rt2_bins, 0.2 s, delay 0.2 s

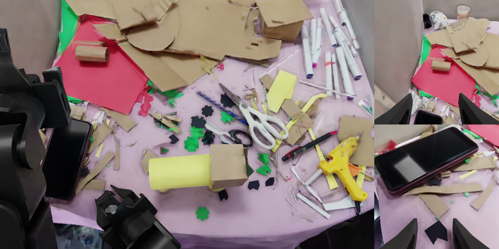R 394 176 19, 63 64 -44, 71 -70 1, 36. L 533 240 254, 86 8 -50, 10 -100 0, 49. Camera 288 38 657, 38 -3 -92, -1 -100 3

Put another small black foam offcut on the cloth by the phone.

0 109 109 137 129 126 124 160 128 128 128 128 128 128 128
